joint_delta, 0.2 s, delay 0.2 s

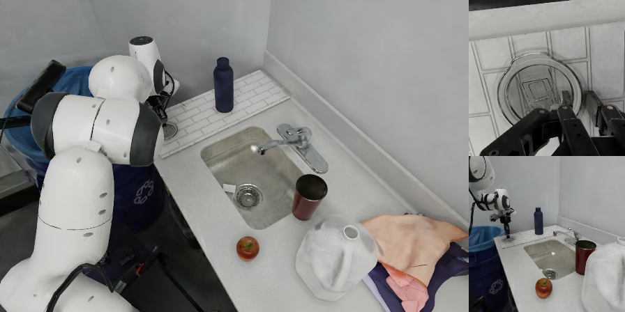R joints 21 38 24 -93 -18 126 72, 521 449 21, 0 0 -100, 34 94 0, 22. Camera 119 -313 874, 44 42 -79, 69 -72 0

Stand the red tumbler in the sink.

R492472505498514476488501
